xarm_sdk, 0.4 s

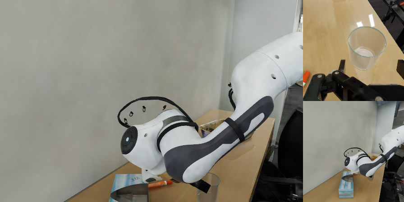R 507 208 105, -25 -73 -64, -94 33 0, 89. Camera 309 771 518, 55 -80 -23, -82 -57 0
arm.set_servo_cartesian([506.8, 207.6, 105.1, -179.7, -50.2, -109.6])
arm.set_gripper_position(850)

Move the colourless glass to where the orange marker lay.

arm.set_servo_cartesian([498.5, 184.3, 77.4, -180.0, -50.1, -109.3])
